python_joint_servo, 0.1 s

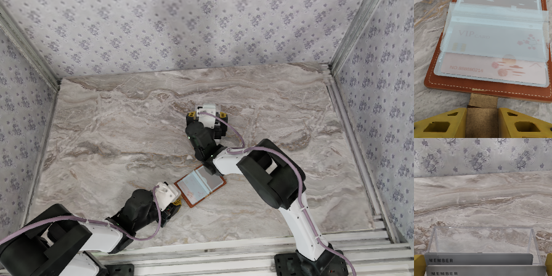R joints 40 131 73 35 45 16, 496 -39 78, 95 -11 -28, -12 -99 1, 84. L joints -42 90 9 44 8 5, 220 85 15, 50 -61 -61, -77 -64 0, 20. Camera -40 -20 913, 47 -1 -88, -6 -100 -2
right.servo_j([0.699, 2.281, 1.268, 0.613, 0.783, 0.288])
right.gripper.move(0.084)
left.servo_j([-0.738, 1.579, 0.164, 0.762, 0.138, 0.086])
left.gripper.move(0.020)

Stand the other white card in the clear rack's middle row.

right.servo_j([0.717, 2.294, 1.274, 0.617, 0.799, 0.287])
right.gripper.move(0.078)
left.gripper.move(0.017)
